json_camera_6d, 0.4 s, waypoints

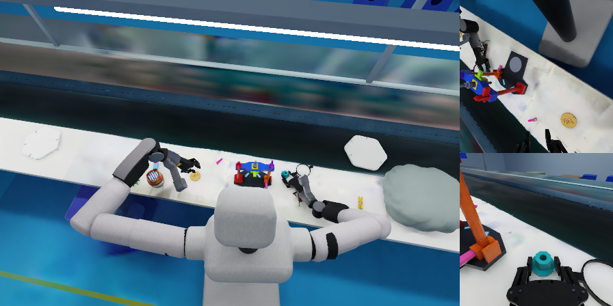R 320 125 1377, -47 -60 65, 87 -44 22, 39. L -162 75 1160, 50 31 81, -79 55 28, 27. Camera 1297, -2 -47 -88
{"right": {"position": [0.320, 0.125, 1.377], "rotation": [-0.159, -0.666, -0.729, 0.869, -0.445, 0.217], "gripper": 0.039}, "left": {"position": [-0.162, 0.075, 1.160], "rotation": [0.352, 0.778, -0.521, -0.788, 0.546, 0.283], "gripper": 0.027}}

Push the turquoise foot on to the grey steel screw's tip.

{"right": {"position": [0.319, 0.122, 1.377], "rotation": [-0.158, -0.663, -0.732, 0.869, -0.445, 0.215], "gripper": 0.000}, "left": {"position": [-0.161, 0.074, 1.159], "rotation": [0.353, 0.777, -0.521, -0.787, 0.548, 0.283], "gripper": 0.028}}
